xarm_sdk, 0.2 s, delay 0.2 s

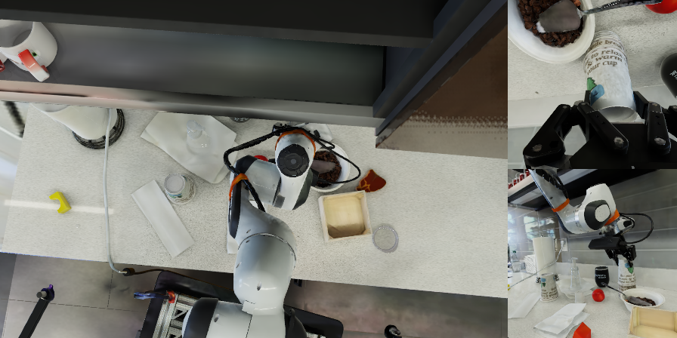R 623 -2 160, 47 -1 -88, 0 100 -1, 63. Camera 232 20 1462, 19 5 -98, 27 -96 0
arm.set_servo_cartesian([623.4, -2.1, 160.1, -179.6, 28.2, 180.0])
arm.set_gripper_position(610)

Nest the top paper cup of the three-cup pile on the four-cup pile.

arm.set_servo_cartesian([629.8, -2.5, 140.5, -179.7, 28.8, 179.9])
arm.set_gripper_position(611)
